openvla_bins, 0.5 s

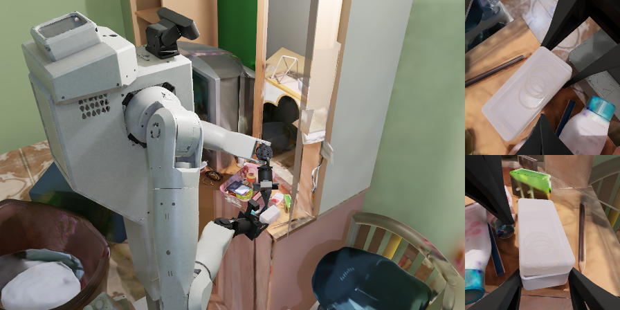R 115 261 1641, 74 -1 68, 61 45 -65, 42. L 133 201 1675, 3 100 0, -100 3 4, 0. Camera 1155, 0 -83 -56

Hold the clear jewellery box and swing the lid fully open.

127 129 127 128 128 128 161 126 131 129 134 123 133 0
